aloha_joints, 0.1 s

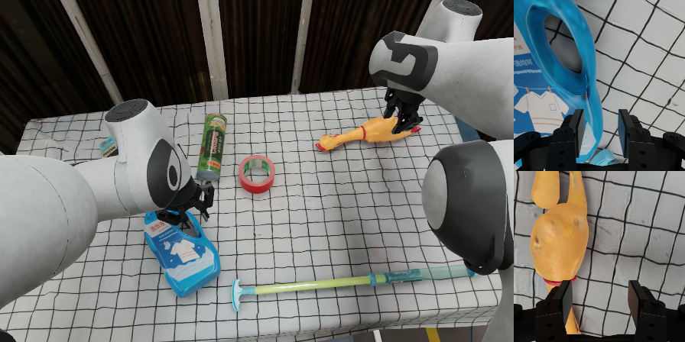R joints 5 30 -19 -100 14 127 16, 648 -382 150, 0 3 -100, -99 -15 0, 45. L joints 16 2 -27 -142 -16 135 -67, 420 135 133, -17 -18 -97, 41 -91 10, 28. Camera 120 20 851, 50 -4 -87, -8 -100 0
[0.280, 0.031, -0.464, -2.486, -0.282, 2.355, -1.171, 0.33, 0.081, 0.530, -0.327, -1.742, 0.243, 2.225, 0.276, 0.53]

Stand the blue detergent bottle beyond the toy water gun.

[0.282, 0.060, -0.451, -2.445, -0.245, 2.331, -1.288, 0.33, 0.073, 0.586, -0.325, -1.641, 0.233, 2.187, 0.287, 0.52]
